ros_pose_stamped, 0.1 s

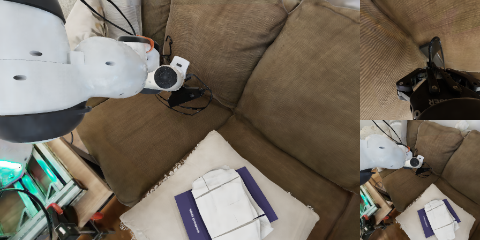R 638 -86 79, 51 38 -77, -76 62 -20, 10. Camera 231 -527 741, 31 39 -86, 64 -76 -11
pose: {position: {x: 0.6380, y: -0.0856, z: 0.0787}, orientation: {x: -0.435, y: 0.835, z: 0.053, w: 0.332}}
gripper: {position: 0.0096}

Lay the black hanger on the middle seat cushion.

pose: {position: {x: 0.6046, y: -0.1414, z: 0.1026}, orientation: {x: -0.439, y: 0.833, z: 0.044, w: 0.334}}
gripper: {position: 0.0000}
